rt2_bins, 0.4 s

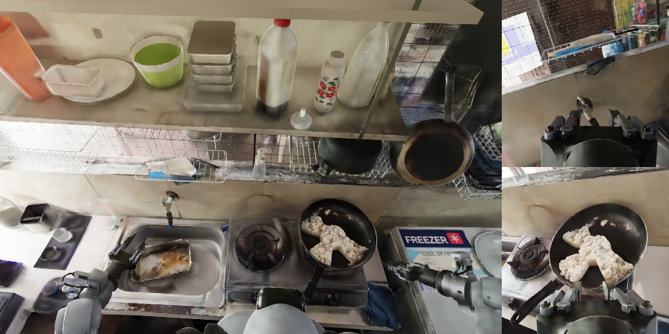R 285 -399 393, 56 40 -72, 30 -91 -27, 33. L 329 457 403, 94 -13 -32, -21 -95 -23, 40. Camera -84 54 1257, 67 2 -74, 5 -100 1

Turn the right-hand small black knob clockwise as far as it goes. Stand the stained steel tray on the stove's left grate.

0 122 139 92 137 146 122 163 133 130 92 145 131 136 142
